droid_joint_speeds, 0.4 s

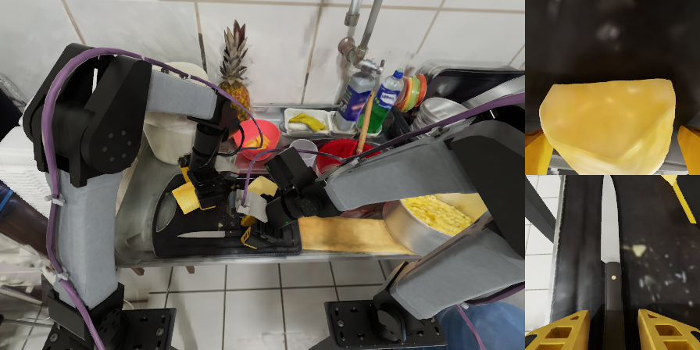R joints 39 89 32 -3 -31 -41, 188 11 33, 2 68 -73, 100 -2 1, 31. L joints -26 120 84 -69 -10 33, 304 136 29, -15 28 -95, -87 -49 0, 89. Camera -80 7 532, 66 -6 -75, -5 -100 4

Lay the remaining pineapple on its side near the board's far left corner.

[0.01, -0.11, 0.06, -0.16, 0.01, 0.00, 0.66, 0.00, -0.05, 0.06, -0.11, 0.00, 0.00, 0.03]
